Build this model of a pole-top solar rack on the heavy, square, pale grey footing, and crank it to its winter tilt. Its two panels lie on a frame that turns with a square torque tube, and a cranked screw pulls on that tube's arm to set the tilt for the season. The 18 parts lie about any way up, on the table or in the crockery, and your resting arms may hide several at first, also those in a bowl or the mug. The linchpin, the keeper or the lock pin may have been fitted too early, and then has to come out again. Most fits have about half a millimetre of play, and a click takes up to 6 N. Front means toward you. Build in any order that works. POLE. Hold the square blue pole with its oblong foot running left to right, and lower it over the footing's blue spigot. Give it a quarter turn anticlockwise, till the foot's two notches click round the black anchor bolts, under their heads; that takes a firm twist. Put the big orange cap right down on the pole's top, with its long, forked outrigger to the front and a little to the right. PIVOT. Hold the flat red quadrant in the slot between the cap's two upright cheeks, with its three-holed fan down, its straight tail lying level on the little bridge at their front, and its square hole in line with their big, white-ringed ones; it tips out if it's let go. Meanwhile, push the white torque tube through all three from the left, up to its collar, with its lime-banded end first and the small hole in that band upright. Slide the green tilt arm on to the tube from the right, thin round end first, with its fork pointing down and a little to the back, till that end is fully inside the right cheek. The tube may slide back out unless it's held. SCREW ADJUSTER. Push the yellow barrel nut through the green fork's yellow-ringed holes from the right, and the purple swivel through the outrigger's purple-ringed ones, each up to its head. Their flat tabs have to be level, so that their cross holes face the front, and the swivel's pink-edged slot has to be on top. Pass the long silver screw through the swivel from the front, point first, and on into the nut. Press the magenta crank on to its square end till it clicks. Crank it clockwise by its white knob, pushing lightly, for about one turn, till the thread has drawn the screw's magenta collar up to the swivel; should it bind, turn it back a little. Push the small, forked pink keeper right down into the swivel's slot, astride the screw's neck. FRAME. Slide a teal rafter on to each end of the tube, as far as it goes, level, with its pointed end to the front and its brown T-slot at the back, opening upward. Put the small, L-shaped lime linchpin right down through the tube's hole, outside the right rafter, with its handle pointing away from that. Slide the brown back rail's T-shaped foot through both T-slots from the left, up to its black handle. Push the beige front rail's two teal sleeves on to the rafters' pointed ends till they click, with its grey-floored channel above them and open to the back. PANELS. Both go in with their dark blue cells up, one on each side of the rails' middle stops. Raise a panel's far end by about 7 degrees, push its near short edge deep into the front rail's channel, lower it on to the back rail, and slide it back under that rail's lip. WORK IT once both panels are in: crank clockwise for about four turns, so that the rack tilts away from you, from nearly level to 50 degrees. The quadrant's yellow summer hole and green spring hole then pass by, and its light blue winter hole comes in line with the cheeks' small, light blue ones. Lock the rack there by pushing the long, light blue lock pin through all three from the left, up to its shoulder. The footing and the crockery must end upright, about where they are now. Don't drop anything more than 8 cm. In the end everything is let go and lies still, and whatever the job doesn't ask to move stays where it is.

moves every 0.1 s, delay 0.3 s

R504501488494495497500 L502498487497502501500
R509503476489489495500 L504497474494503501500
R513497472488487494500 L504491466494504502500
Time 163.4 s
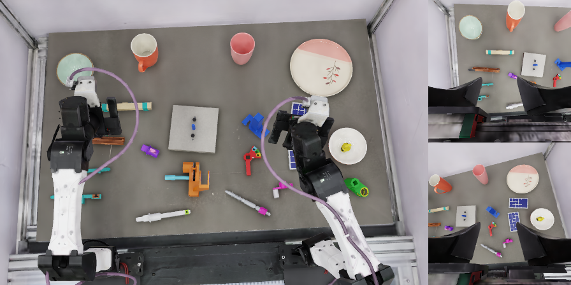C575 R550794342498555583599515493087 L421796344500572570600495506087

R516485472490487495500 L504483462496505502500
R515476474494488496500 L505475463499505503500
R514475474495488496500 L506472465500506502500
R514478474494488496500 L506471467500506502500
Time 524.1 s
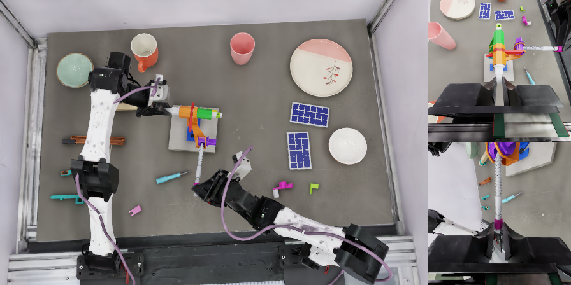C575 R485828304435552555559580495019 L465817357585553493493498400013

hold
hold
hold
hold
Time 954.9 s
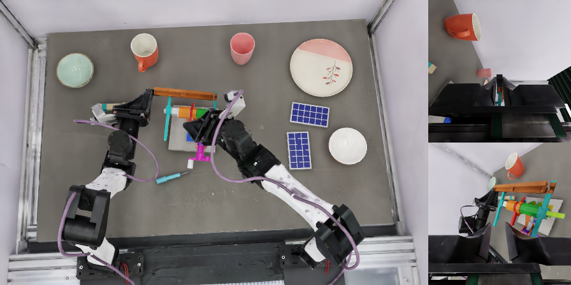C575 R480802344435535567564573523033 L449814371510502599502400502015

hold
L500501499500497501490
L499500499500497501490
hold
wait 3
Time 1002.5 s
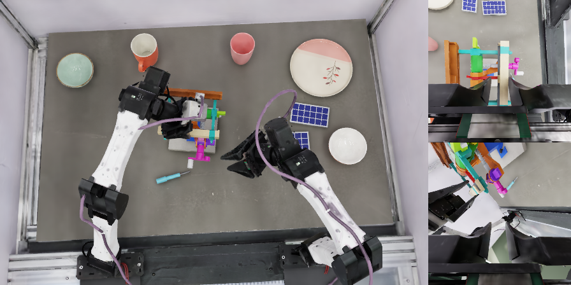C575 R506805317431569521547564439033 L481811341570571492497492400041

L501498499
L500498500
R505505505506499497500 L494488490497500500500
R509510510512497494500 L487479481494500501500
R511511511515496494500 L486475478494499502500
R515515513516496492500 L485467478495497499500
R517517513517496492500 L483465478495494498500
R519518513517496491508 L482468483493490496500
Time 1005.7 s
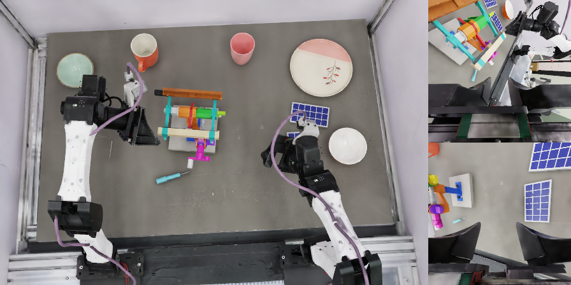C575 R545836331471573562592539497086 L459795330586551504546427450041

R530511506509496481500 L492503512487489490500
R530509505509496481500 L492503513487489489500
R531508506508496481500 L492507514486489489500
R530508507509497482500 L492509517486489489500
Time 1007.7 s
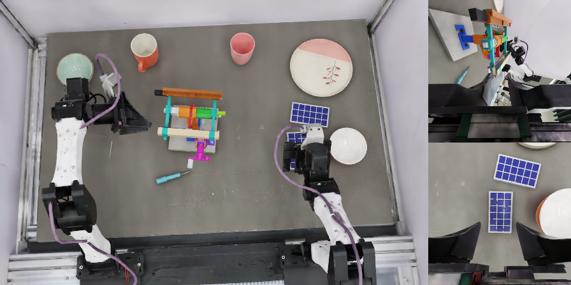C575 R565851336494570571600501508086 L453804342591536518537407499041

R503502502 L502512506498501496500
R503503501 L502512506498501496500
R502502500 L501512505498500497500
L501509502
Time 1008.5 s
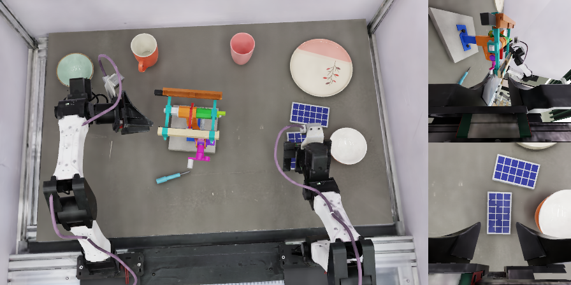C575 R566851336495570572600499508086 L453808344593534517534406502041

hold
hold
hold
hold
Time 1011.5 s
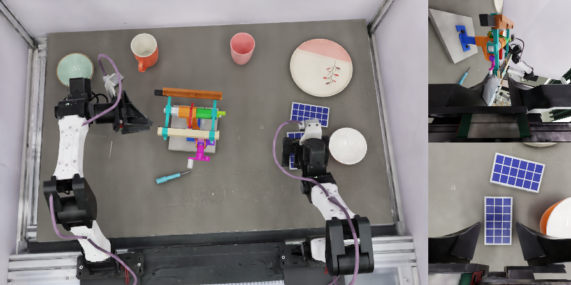C575 R566858341496570571600499507086 L453808344593533517533406502041

R500498506
R499499505
R499499503
R499499503
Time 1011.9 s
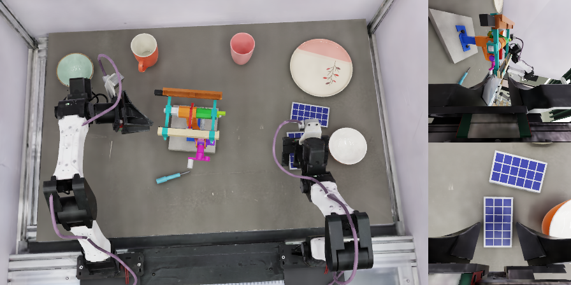C575 R567859342496570571600499506086 L453808344593533517533406502041

R499499502
R499498502
R499499501
hold
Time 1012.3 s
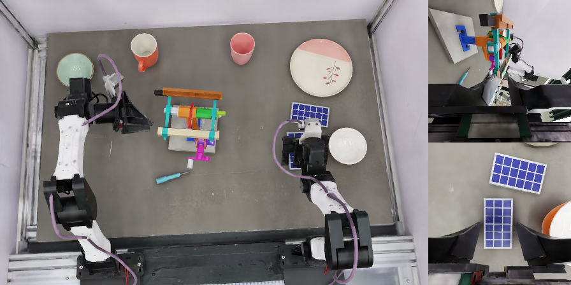C575 R566859343496569572600499506086 L453808344593533517534406502041

hold
R500499501
R500499501
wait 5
R500499501500500500460
R500499501500500500460
R500499501500500500460
R500499501500500500460
R500499501500500500460
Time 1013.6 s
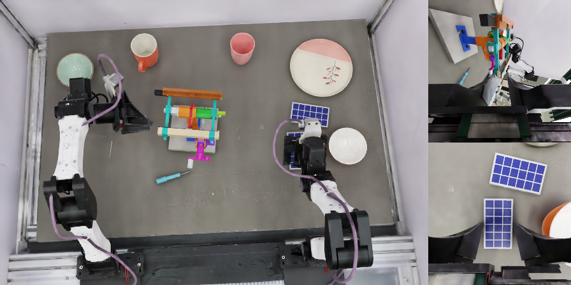C575 R566859343496570572600500507072 L453808344593533517534406502041

R500499501500500500460
hold
hold
hold
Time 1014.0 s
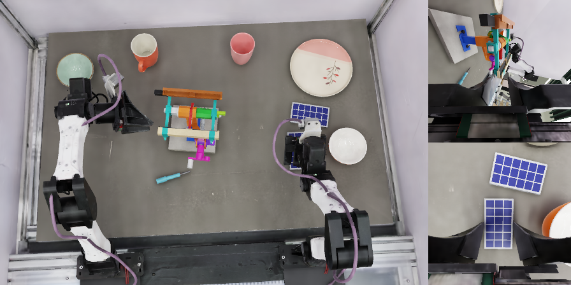C575 R566859343496570571600500507070 L453808344593533517534406502041

hold
R502492489494501499490
R503484476487502499490
R498463479489504499490
R493445486494506499490
R482439497500507498490
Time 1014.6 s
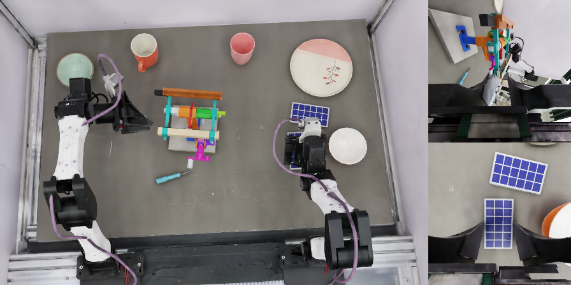C575 R566859342496572569600500507070 L453808344593533517534406502041

R471443502501508498490
R463452502501507498490
R462457503500508498490
R461460504500508497490
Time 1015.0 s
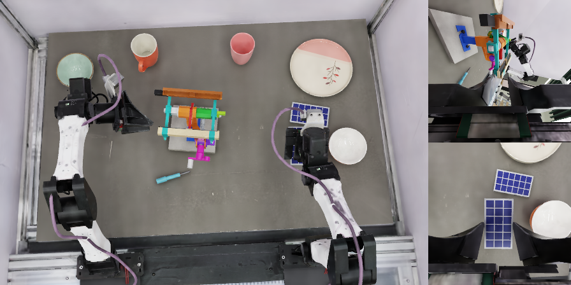C575 R561837343498571570600500503070 L453808344593533517534406502041

R460463506500508497490
R459464505500508497490
R459464505501508496490
R459465505501507496490
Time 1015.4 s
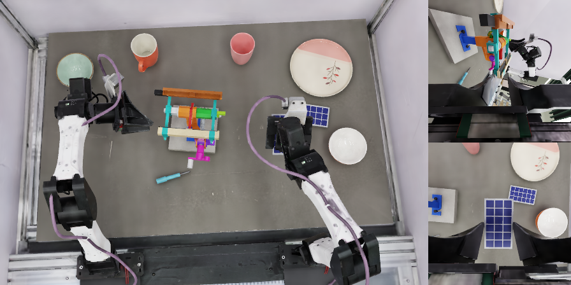C575 R545822347499569572600500502070 L453808344593533517534406502041

R458466506501507496490
R460469505501506496490
R462471505501506495490
R466476503501506495490
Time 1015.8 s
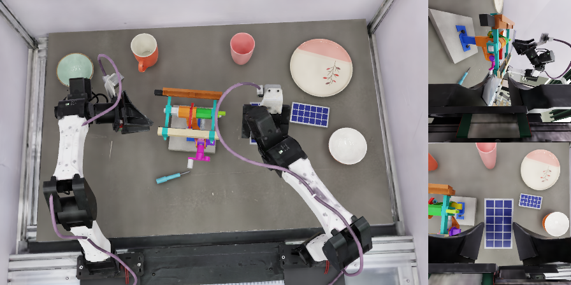C575 R527809351499567574600500501070 L453808344593533517534406502041

R470479503501505495490
R483488499500505495490
R486490499500505495490
R484490500500504495490
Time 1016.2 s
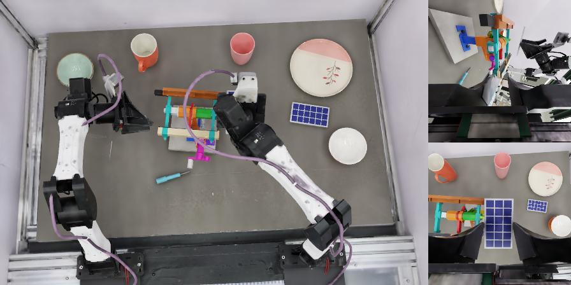C575 R513800354500565576600501500070 L453808344593533517534406502041

R474487505503503498490
R468488508504502500490
R479495504503502498490
R482504505503503499490
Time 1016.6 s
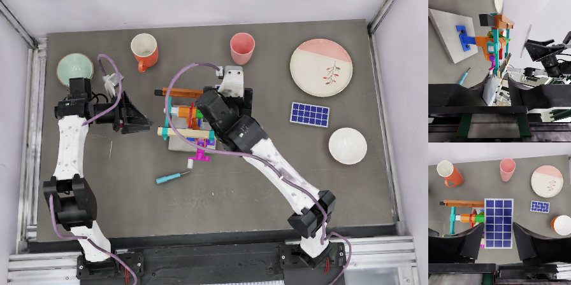C575 R504795356501565576600501498070 L453808344593533517534406502041

R486511504503503499490
R484512505504502500490
R486508505505502501490
R490512504504502500490
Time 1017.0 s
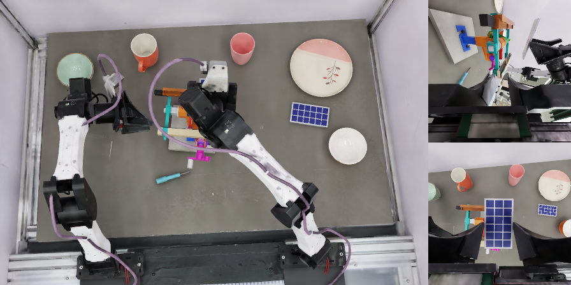C575 R495794359499563578600503498070 L453808344593533517534406502041

R495516502503502499490
R498517501502502498490
R501511499502501498490
R502502498503501500490
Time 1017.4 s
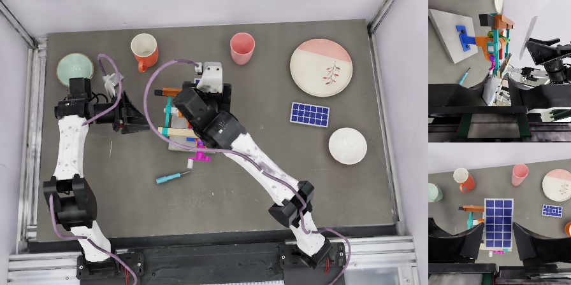C575 R491797360499562578600504499070 L453808344593533517534406502041

R503499497503501499490
R505497495503501499490
R506495494503501499490
R507495494503501499490
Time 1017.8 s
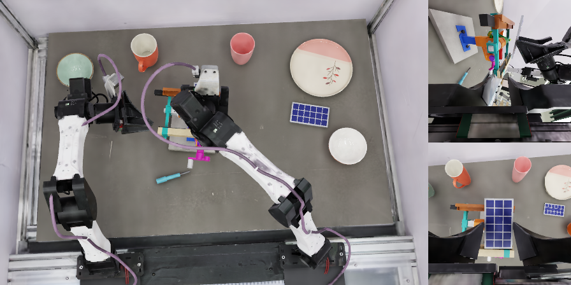C575 R491804360501564577600501498070 L453808344593533517534406502041

R506491495504501500490
R505487496505501501490
R504484497505501501490
R504484497505501501490
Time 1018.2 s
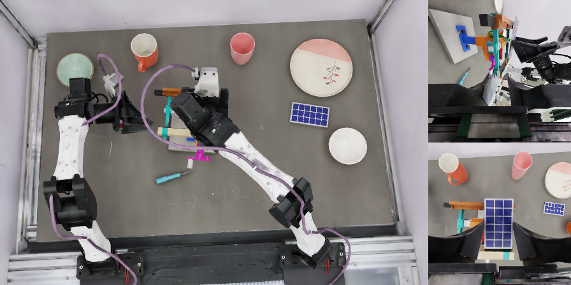C575 R492808359502566575600499499070 L453808344593533517534406502041

R504485496504501501490
R504486497504501500490
R503490497503501500490
R502497499
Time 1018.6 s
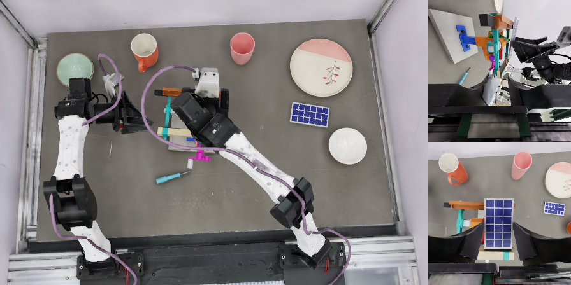C575 R492806359502564576600500498070 L453808344593533517534406502041

R500504500
R500507501
R499506501
R499506500
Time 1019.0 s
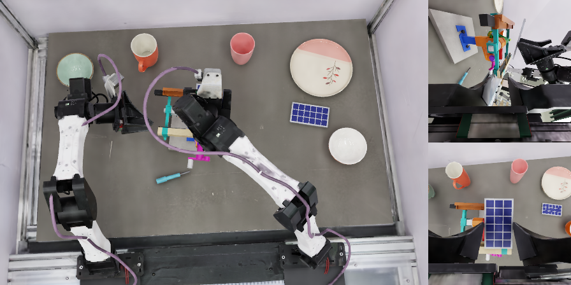C575 R493802358501562579600501497070 L453808344593533517534406502041

R499506500
R499505500
R499505500
R499505500
R499505500
R499508500
R498511500497501499490
R499510500
R498510500497501499490
R498506500
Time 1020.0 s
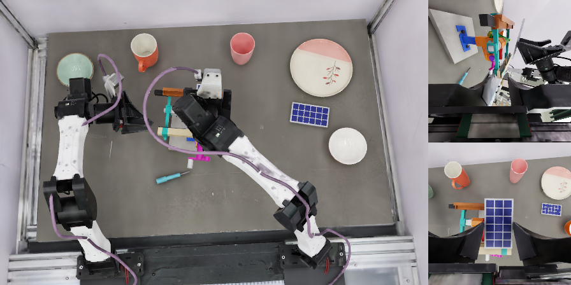C575 R493803358502562578600500497070 L453808344593533517534406502041

R498503500498501501490
R497502501
R498500501
R498498500
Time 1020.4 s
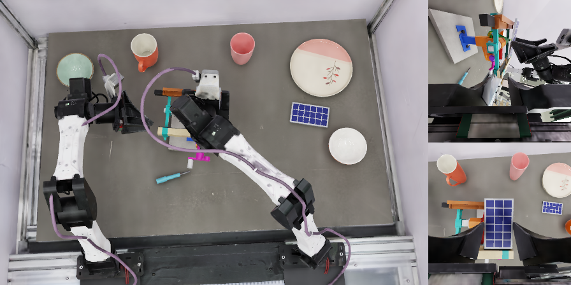C575 R492807359504564577600498497070 L453808344593533517534406502041

R499495500
R499495500
R499495500
R499495500
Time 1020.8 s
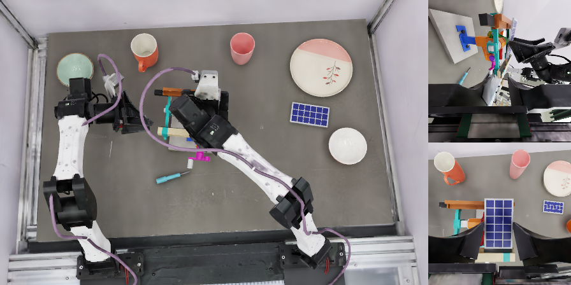C575 R492809359505565576600498496070 L453808344593533517534406502041

R499495500
R499495500
R499498500
hold
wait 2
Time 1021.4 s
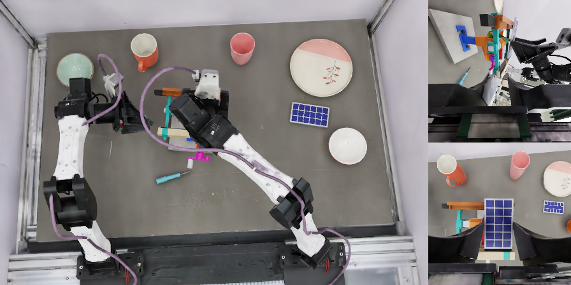C575 R492808359504564577600499496070 L453808344593533517534406502041

hold
hold
hold
hold
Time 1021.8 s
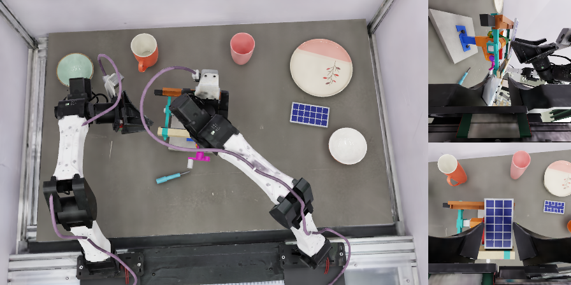C575 R492808359503565576600499496070 L453808344593533517534406502041

hold
R500501500
R500502500
R499503499500499499490
R500505498
R500505496
R500505493
R500503491
R500501489
R500500486
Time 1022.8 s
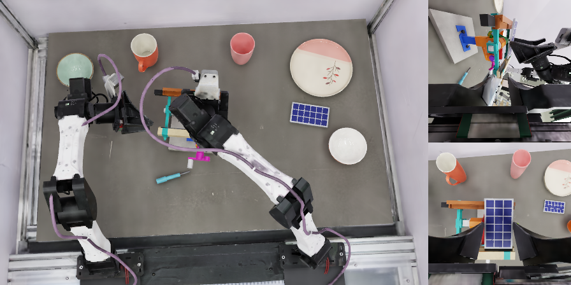C575 R492809358504565576600499496070 L453808344593533517534406502041

R500497483
R500497481
R500498479
R500498481
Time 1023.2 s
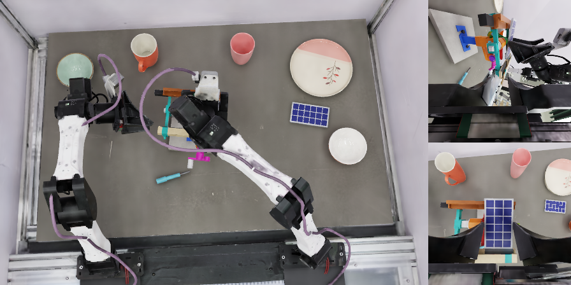C575 R492810358504564576600499495070 L453808344593533517534406502041

R500498482498497499490
R500498482498496498490
R500498482498496498490
R500498482497496498490
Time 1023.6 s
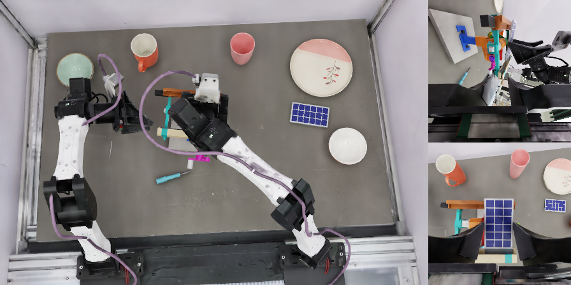C575 R492810358505563577600500494070 L453808344593533517534406502041

R500498483497496498490
R500498483497496499490
R500499484497496499490
R499498486497496499490
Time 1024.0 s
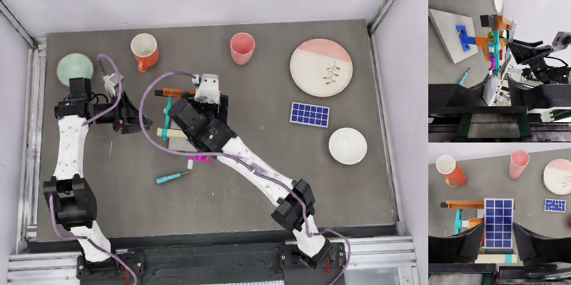C575 R492809357506562578600500493070 L453808344593533517534406502041

R498498490497497499490
R500502500
R504502511
R504502511
